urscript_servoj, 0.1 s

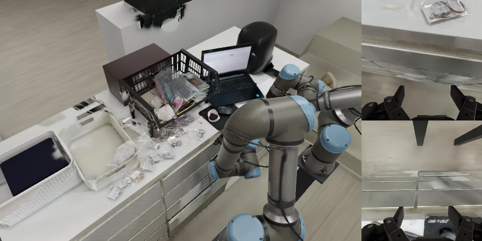R joints -63 -69 -144 -49 85 207, 345 -301 542, 14 0 -99, 0 100 0, 84. L joints -121 -121 -140 13 109 -38, 376 23 389, 49 9 -87, 17 -98 0, 87. Camera -67 642 1538, 50 -42 -76, -65 -76 0
servoj([-1.0963, -1.1984, -2.5187, -0.8570, 1.4846, 3.6118]) # right
rq_move(10) # right
servoj([-2.1153, -2.1110, -2.4446, 0.2199, 1.9004, -0.6605]) # left
rq_move(1) # left

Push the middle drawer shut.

halt
